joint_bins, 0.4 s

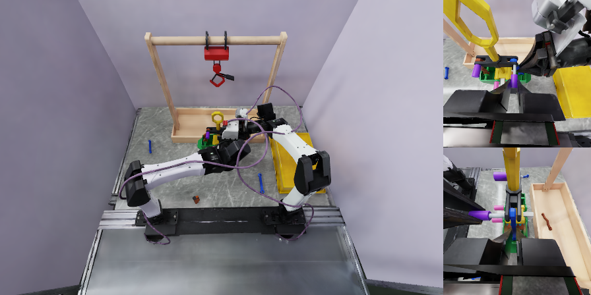R joints 16 94 75 -27 -62 -43, 335 -58 234, 5 94 -34, 100 -5 0, 9. L joints -70 95 85 -30 -58 -37, 274 -36 283, 94 -7 -32, -7 -100 3, 15. Camera -184 0 968, 53 -1 -85, -1 -100 0

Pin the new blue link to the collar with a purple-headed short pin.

128 128 128 128 128 128 0 129 128 129 128 129 129 0
